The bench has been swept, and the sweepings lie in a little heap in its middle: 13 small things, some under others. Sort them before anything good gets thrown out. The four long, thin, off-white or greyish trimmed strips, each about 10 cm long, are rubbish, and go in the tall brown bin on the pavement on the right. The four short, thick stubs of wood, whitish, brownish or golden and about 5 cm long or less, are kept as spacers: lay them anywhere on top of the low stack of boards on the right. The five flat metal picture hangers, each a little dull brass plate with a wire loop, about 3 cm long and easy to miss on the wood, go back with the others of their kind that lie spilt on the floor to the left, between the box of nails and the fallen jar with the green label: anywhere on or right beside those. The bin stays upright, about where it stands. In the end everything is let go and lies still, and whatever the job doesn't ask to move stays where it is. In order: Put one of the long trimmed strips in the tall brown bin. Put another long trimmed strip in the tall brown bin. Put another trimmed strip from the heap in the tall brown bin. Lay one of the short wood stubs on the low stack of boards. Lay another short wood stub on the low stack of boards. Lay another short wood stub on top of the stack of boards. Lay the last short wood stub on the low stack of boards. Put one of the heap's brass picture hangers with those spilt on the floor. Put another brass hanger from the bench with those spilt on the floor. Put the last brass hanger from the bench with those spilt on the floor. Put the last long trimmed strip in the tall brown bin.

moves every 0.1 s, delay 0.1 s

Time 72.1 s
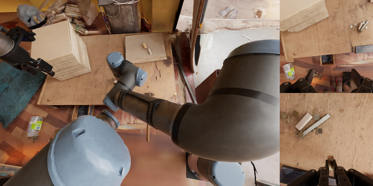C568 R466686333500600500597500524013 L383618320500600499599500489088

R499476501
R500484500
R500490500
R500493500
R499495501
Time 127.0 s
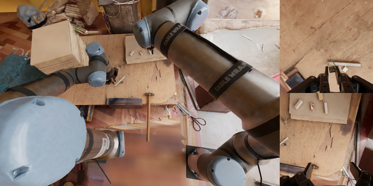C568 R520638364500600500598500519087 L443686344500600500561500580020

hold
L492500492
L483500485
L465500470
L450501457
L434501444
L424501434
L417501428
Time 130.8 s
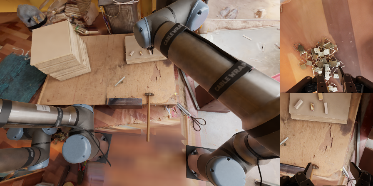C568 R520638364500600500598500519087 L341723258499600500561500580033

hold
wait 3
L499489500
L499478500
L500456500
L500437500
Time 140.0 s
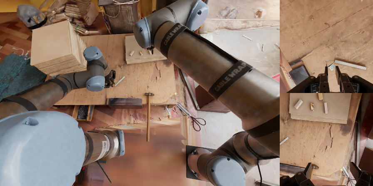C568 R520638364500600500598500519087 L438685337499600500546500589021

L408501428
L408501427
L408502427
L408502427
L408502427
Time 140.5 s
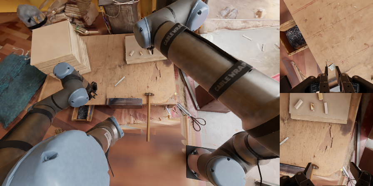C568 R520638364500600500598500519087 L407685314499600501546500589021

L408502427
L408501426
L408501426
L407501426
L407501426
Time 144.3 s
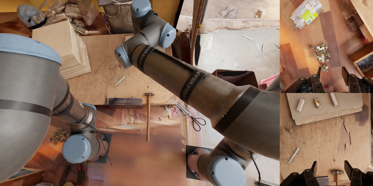C568 R491657359500600500598500483062 L342673268500600501562499579056

R407564482500533500475 L555415565500514500512
R407563483500533500480 L559420569500514500511
R412560484500531500477 L560423571500514500512
R417557485500530500482 L561424573500514500512
R430548487500525500482 L562425573500514500512
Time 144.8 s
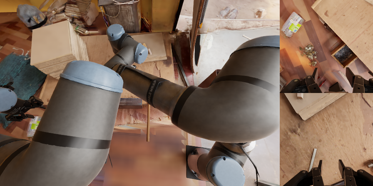C568 R467674354500600500589500454039 L357651286500600501571500570068

R441540489500521501487 L562426573500515500512
R456530491500515501491 L560429570500514500515
R468522494500511500495 L557432568500513501514
R479514496500507500500 L549442558500511500509
R488508498500504500500 L542451549500509500508
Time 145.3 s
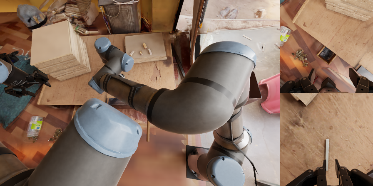C568 R450686351500600500577500436024 L375628310500600500582500558088

R493504499 L531463536500507500500
R496502499 L523473526500505500500
R498501499 L514483516500503500500
L508490509
L504494504
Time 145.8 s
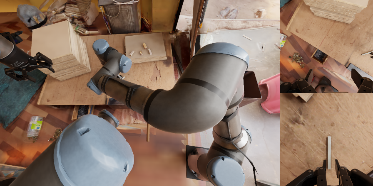C568 R448687350500600500575500434024 L383619319500600500585500553088

L502497502
L501498500
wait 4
R504509504
R507518508
R507525508
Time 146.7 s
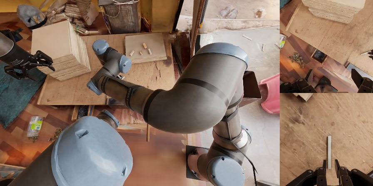C568 R448688351500600500576500435024 L384618320500600500585500553088

R506530507
R504527505
R503524503
R502517502
R501511501
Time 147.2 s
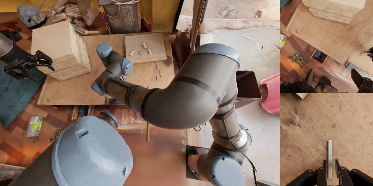C568 R450695352500600500576500435024 L384618320500600500585500553088

R501507501
R501504501
R501502501
hold
R501500501500500500476
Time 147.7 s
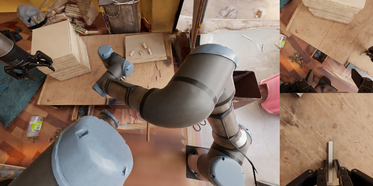C568 R450698352500600500576500434024 L384618320500600500585500553088

R501499501500500500476
R501499501500500500476
hold
R500494500500500500485
R500488500500500500492
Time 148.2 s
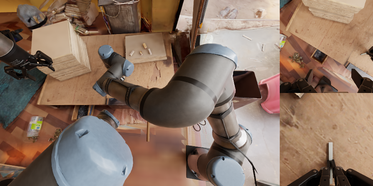C568 R450698353500600500575500434008 L384618320500600500585500553088

R500474500500500500492
R499460501500500500492
R499453501
R499451500
R499458500
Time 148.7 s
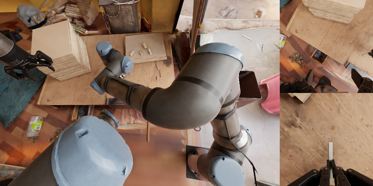C568 R450690353501600500575499434008 L384618320500600500585500553088

R499466500
R499476500
R499484500
R499490500
R499494500
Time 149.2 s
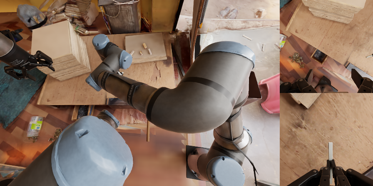C568 R451681353501600500575499434008 L384618320500600500585500553088

R498496500
R499498500
hold
hold
hold
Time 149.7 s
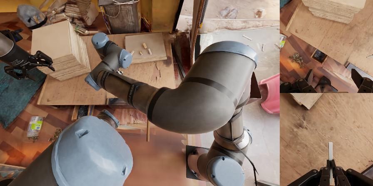C568 R450680353500600500575500434008 L384618320500600500585500553088

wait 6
R511500498500502500492
R522498497499504500492
R544495493499508500492
R564490491498511500492
R583487488497514499492
R597485485496517499492
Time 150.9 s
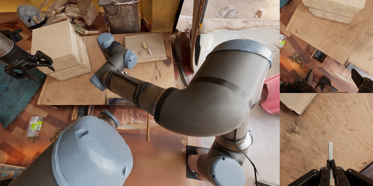C568 R461679351501600499571499430008 L384618320500600500585500553088

R607484484496518499492
R612484483496519499492
R614484482496520499492
R615484481496520498492
R616484481496520498492
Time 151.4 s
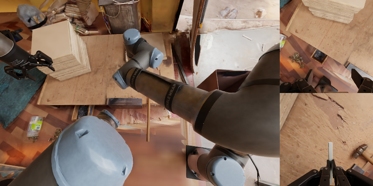C568 R490675347501600495558495419008 L384618320500600500585500553088

R616484480495520498492
R616484480495520498492
R616484480495520499492
R616484480495520499492
R616484480496520499492
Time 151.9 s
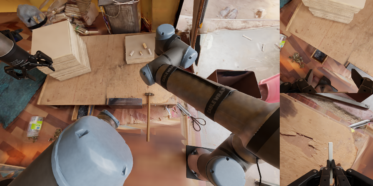C568 R529670341502599489538489408008 L384618320500600500585500553088

R616484480496520499492
R616484480496520498492
R616484480496520498492
R616484480495519498492
R616484480495519498492
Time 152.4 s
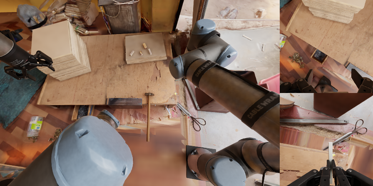C568 R563666336501599484518484403008 L384618320500600500585500553088

R616483480495519499492
R616483480496520499492
R616482481496520499492
R617484480497517499492
R617486480497515499492
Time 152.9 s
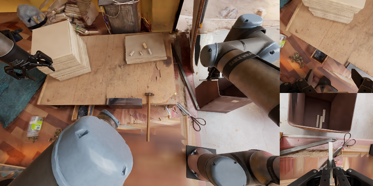C568 R595662331499598480500480402008 L384618320500600500585500553088

R611505481498510499492
R606523482498506499492
R582552486499503499492
R560576490
R537595493
